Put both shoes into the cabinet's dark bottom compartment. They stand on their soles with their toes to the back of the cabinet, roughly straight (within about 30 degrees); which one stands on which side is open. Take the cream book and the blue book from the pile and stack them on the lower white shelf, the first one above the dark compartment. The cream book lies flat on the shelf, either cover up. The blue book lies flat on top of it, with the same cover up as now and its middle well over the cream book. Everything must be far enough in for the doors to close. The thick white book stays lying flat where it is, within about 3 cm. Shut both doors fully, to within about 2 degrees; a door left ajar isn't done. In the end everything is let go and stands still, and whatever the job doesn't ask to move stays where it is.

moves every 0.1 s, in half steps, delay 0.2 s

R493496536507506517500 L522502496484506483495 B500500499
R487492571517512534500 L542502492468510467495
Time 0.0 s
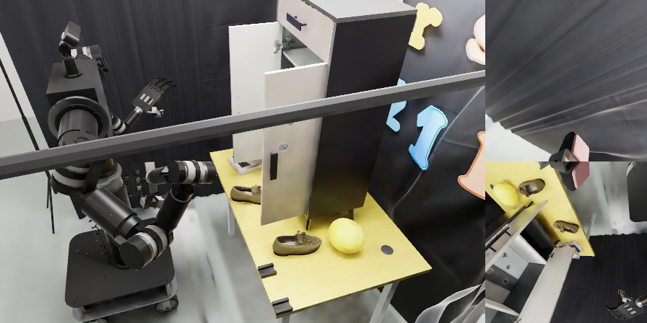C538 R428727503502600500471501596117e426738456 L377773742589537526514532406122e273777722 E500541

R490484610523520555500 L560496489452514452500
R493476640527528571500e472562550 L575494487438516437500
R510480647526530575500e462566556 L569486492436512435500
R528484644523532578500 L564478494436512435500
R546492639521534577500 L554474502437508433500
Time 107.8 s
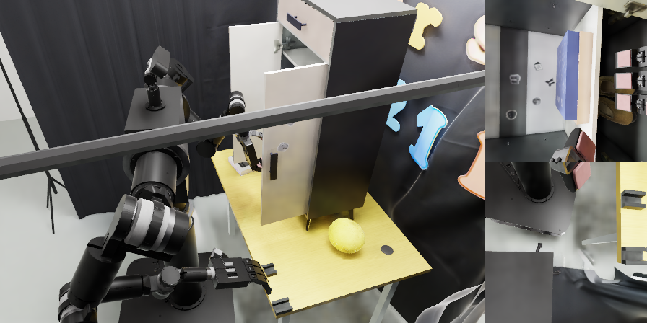C538 R488816471510548587573556461117e376754406 L529766628520543588435438545079e453764622 E500541

R558482542499466490500 L411586541490498517500
R552484538499470492500e622514453 L410584546490500517500e384514515
R552484536499472490500e629508445 L412582550492500515500e382508512
R550480542499464494500 L405574554492504517500
R559476549498462496500 L409574560490508515500
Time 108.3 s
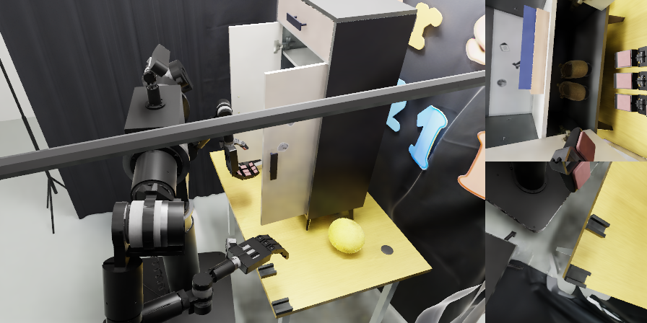C538 R505811487483546587589546493117e411768391 L505790639511553584444434549079e427773629 E500541

R567472552496460496500 L413566571490514515500
R568472554496458496500 L415558579492520515500
R574468561498452500500 L423540596493532511500
R577464565496448504500 L430524609491542509500
R568464558494458503500 L453496614494550503500
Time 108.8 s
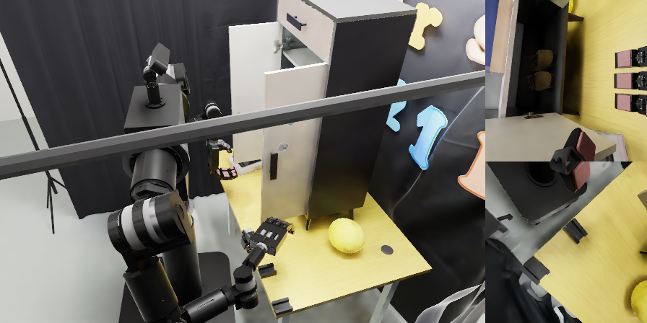C538 R520805500451548572585545528117e447771394 L482807657517562577463432563079e403774647 E500541

R557468548494464503500 L474472612494556497500
R529482525498480504500 L494456610493556493500
R509492507 L507448608493556489500
R500500500 L530438604494552481500
L546430598491548475500
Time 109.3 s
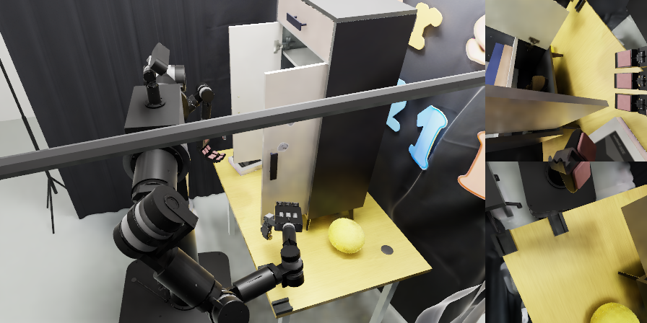C538 R533798513429548551570549552117e482765410 L473802686555566551501438579079e389764684 E500541

L567428583489538471500
L580426568488530466500
L590426553486524464500
L599428544484516464500
L583442528485510470500
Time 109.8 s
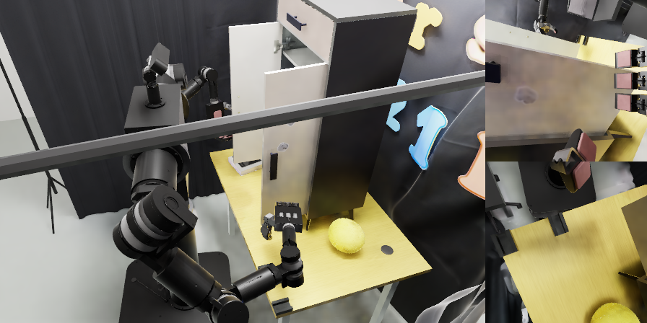C538 R533798513429548551570549552117e481765410 L490783708586549516518443580079e397751707 E500541

L565458516489504476500
L534478506493502487500e531506494
L508494499e513504493
hold
hold
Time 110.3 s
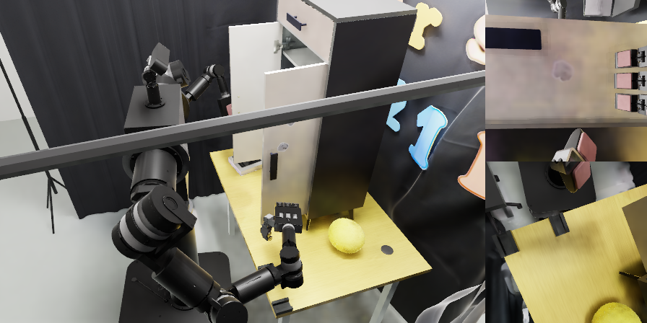C538 R533798512429548551570549551117e481765409 L507772713595530505513448585079e411750709 E500541

hold
hold
R494500521 L508502481
R485500543498502498500 L517506460
R476498552 L509504451502492500500
R472498553500504500500 L502500450502486500500
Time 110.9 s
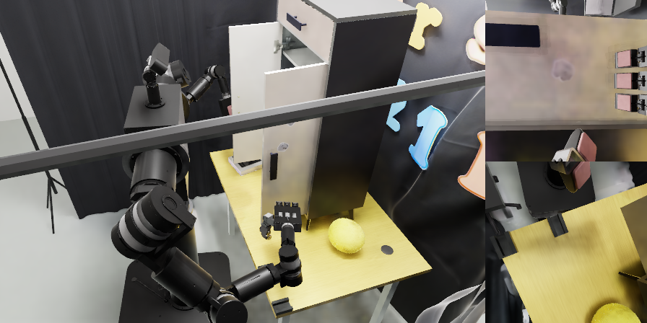C538 R532799515430549552571549550117e480765411 L509772709595530505512448585079e412752707 E500541

R469500559502506500500 L496500447502480502500
R469500565500506500500 L496500447502474502500
R472500569500508500500 L500500446502476500500
R478500570500508498500 L504500444502474502500
R484498571500506500500 L508500447502474502500
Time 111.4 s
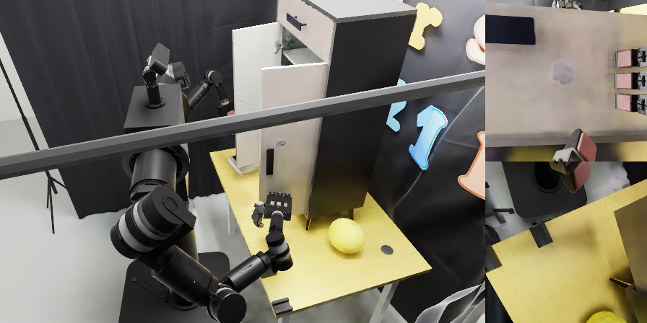C538 R525799531433549556574549546117e477767419 L510772696592531524496447585079e408760696 E500541

R490498571500506500500 L512500447502476500500
R493498562500508500500 L516498449502474500500e525530434
R494498552500508498500 L520498450502474502500e534528433
R498500550500508498500 L527498453502474502500
R499500548500508500500 L529496455502474500500
